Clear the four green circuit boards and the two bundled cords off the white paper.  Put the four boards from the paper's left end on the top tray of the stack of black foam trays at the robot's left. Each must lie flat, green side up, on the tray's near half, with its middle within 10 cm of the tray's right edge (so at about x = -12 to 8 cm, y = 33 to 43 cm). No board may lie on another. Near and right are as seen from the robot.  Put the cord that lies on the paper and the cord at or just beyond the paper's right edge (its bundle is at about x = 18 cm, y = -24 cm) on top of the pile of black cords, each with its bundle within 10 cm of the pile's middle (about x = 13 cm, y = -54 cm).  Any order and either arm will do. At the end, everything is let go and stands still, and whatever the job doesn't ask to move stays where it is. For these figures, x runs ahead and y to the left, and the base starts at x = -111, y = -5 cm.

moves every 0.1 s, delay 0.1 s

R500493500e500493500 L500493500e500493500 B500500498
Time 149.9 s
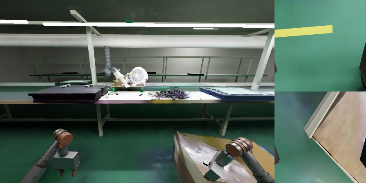C516 R614666362500595531577480561072e650642290 L392668359501600498600499495072e375643304 E500515

R500488499e499487499 L501488500e500487499
R500485499e499484499 L501484500e500483499
R500484500e498482496 L500484500e501481497
R499483499e498480496 L500483499e501480497
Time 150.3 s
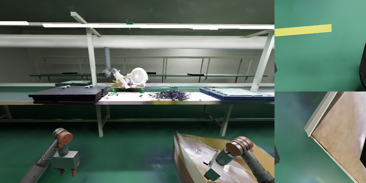C514 R615658362501595531577480560072e651635290 L393659361501600498600499494072e376637306 E500515

R500484499e499481498 L500483499e501481498
R500484499e499483499 L500483500e500482499
R500484499e499483499 L501483500e500482500
R500484501e498481497 L501484500e501481497
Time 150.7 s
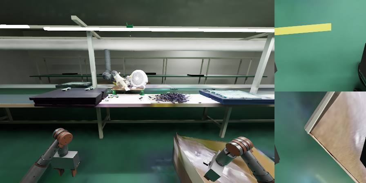C514 R615661362500595531577480560072e651637290 L393662360501600498600499494072e376639306 E500515

R499483499e498480496 L500483499e501480497
R500484499e499482498 L500483499e501481498
R500484499e499483499 L501484500e500482499
R500484499e499483499 L500484500e500482500
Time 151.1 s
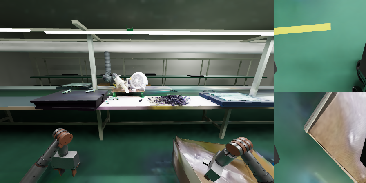C515 R612662361501595531577480560072e648639289 L389663360501600498600499494072e373640304 E500515

R500484499e499483499 L500483500e501483499
R500484499e499483499 L501483500e501483500
R499484500e498481497 L501485500e501481497
R499483499e498480496 L500483499e500479496
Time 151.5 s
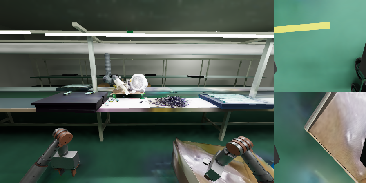C515 R614659363501595531577480560072e650636291 L392660362501600498600499494072e375638307 E500515

R500483499e499481498 L500483499e500481498
R500484499e499483499 L500483500e500482499
R500485500e498482496 L500484500e501481497
R500483500e498480497 L500483499e501480497
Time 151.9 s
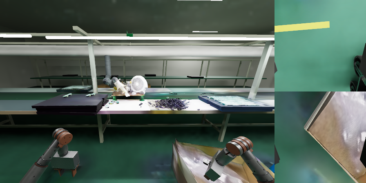C514 R612656360501595531577479560072e647633288 L389657359501600498600499494072e373635304 E500515

R500483499e499482498 L501483499e501481498
R499484499e499483499 L501483500e500482499
R500484499e499483499 L500483500e500482500
R500484500e498482496 L500484500e501481497
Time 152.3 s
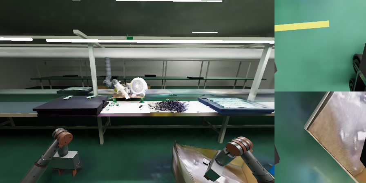C515 R614661362500595531577480561072e650638290 L392662359501600498600499495072e375639304 E500515

R499483499e498480497 L501483499e501480497
R499484499e499481498 L500483500e500481498
R500484499e499482499 L500483500e500482499
R500483499e499483499 L500483499e501483499
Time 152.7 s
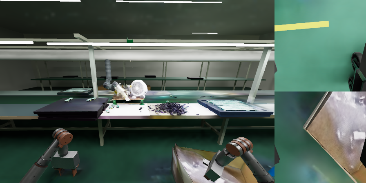C514 R611660361500595531577480561072e647636289 L389661357501600498600499495072e372638302 E500515

R500484500e498482497 L501484500e501481497
R500483499e498480496 L501483500e501479497
R500484499e499482498 L500483500e500481498
R500484499e499483499 L500484499e500483499
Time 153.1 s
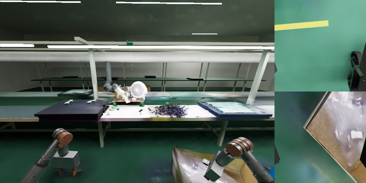C514 R617661362500595531577480560072e653638289 L395662360501600498600499494072e378639305 E500515

R499484500e498482497 L501484500e501481497
R499484499e498480496 L501483499e501479497
R500484499e499482498 L500483499e501481498
R500484499e499483499 L500483500e500482500
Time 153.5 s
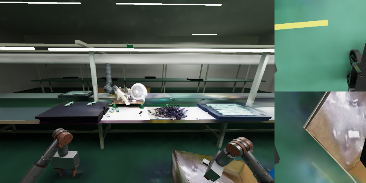C514 R614661361501595531577479560072e650637289 L392661359501600498600499494072e375639304 E500515

R500484499e500483499 L501483500e500483500
R500484499e500483499 L500483500e501483499
R500484500e498481497 L500484500e501481497
R499482500e498480497 L501483499e501479497
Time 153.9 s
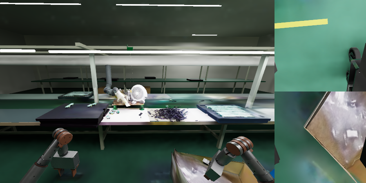C515 R613662364500595531577480561072e649639292 L390663360501600498600499495072e374641305 E500515

R500483499e499482498 L501483500e500481498
R500484499e499483499 L500484500e500482499
R500485500e498482496 L500484500e501481497
R500483499e498480496 L500483499e501479496
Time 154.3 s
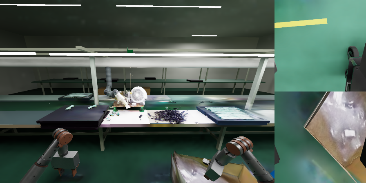C515 R615661364500595531577479561072e651638292 L393662360501600498600499495072e376639305 E500515

R500483499e499481498 L500483499e501481498
R500484499e499483499 L500483500e500482499
R500484499e499483499 L501484500e500483500
R499484500e498482497 L501485500e501481497
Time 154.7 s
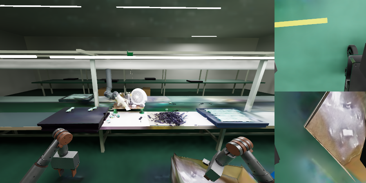C514 R615661360500595531577480560072e651637288 L393662359501600498600498494072e376639304 E500515

R500483499e498480496 L500483499e501479497
R500484499e499482498 L500483499e500481498
R500488499e499487499 L500487500e500486499
R500495499e500494499 L501494500e501494500
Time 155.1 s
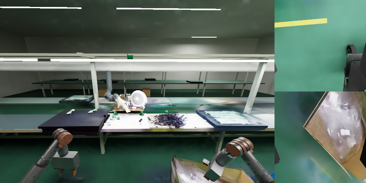C516 R615665361501595531577480560072e651642288 L393666359501600498600499494072e376644304 E500515

Re499498498 Le501498498
Re498499497 Le501498497
Re498499497 Le500498497
Re499499497 Le500498497
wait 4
R497498501500501500500 L502498501500502500500
R494497501500502501500 L505497501501504501500
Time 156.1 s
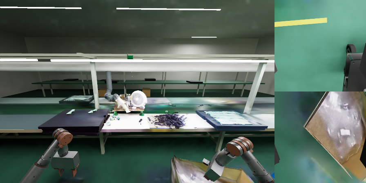C516 R615666361501595531578480560072e649643289 L393667359501600498600499493072e376643305 E500515

R482490504501506503500 L518490504503514503500
R471484507502510505500 L530484508504523505500e495486518
R458476511504513507500 L541477512507531506500e495479525
R451472513505516508500e460496529 L547473513509537507500
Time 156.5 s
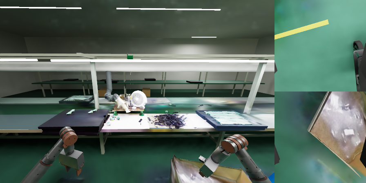C514 R600654367499594534589485543072e636639300 L406655366494600507590508456072e376634315 E500515

R447469514506517508500e458493530 L552472513510539505500
R448469513506517507500 L553471514511539504500
R446469513507517507500 L553471514512540502500e500470527
R446469513507517507500 L553471513511539500500e497469525
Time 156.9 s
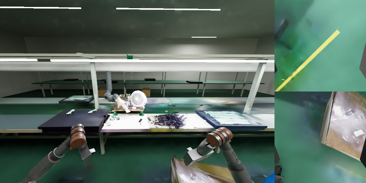C514 R582644372500591542598491519072e619636310 L428645371500597524555520419072e377625324 E500515

R447470512507516506500e452483521 L550471513511538499500
R448470512507516505500e454480519 L552471513511538498500
R456473511507513504500 L544476511509532497500
R462478508506511503500 L536480509507527496500
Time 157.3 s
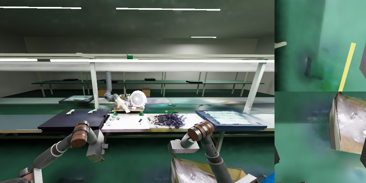C514 R561632377504586551600498495072e601631316 L449633376519592534507534406072e378616332 E500515

R478487504503507502500 L521488506504516497500
R487492502502502501500 L509494503502507499500
R496497501 L504497501
hold
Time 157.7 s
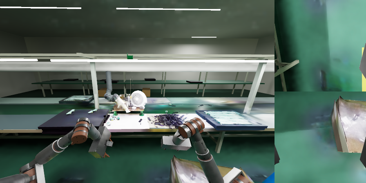C514 R555629378506584553599500488072e592628318 L455630377527590534492537408072e378613334 E500515

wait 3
B505500501
B510499502
B514499502
B518498502
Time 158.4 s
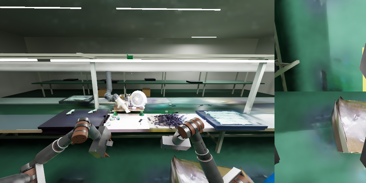C514 R555629379506584553599500488072e592628319 L455630378527590534492537408072e378613335 E500515

B519498502
B519497502
B520497503
B519497503
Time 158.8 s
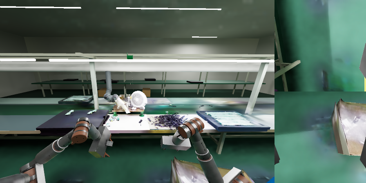C515 R556628378506584553599500489072e593628318 L455629375526590535493537408072e379613331 E500515

B520497503
B519498503
B520498503
B520498503
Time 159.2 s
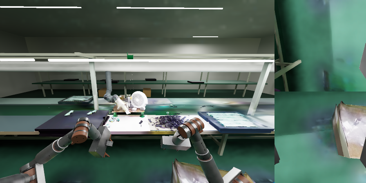C515 R557636375506584553599500489072e595636315 L457637373527590534493537408072e381621329 E500515

B520497503
B520497503
B519497503
B519497503
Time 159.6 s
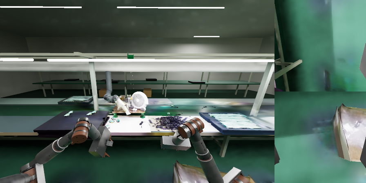C516 R555635376506584553599500488072e592634316 L454636375527590534493537408072e378619331 E500515

B519497503
B519497503
B519497503
B520497504
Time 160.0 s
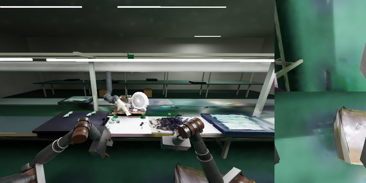C515 R556633377506584553599500488072e593633317 L455635375527590534492537408072e379618332 E500515

B520498503
B520498503
B520498503
B519497503
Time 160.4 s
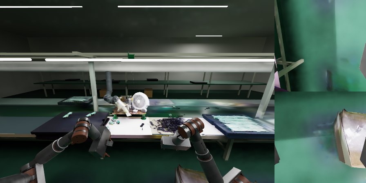C514 R555628377506584553599500488072e593628316 L455629375527590534493537408072e379613331 E500515

B519497504
B519497503
B519497503
B519497503
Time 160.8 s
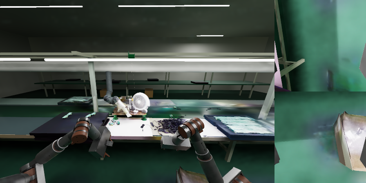C515 R558628377507584553599500488072e595628317 L457629376527590534492537408072e381613333 E500515

B519497503
B520497503
B520497503
B520498504
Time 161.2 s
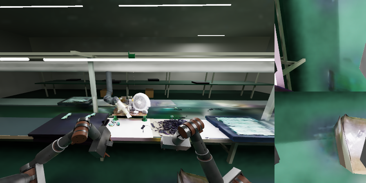C515 R558627378506584553599500489072e596626319 L458628376527590534493537408072e382611332 E500515

B520498503
B519498503
B519497503
B519497503
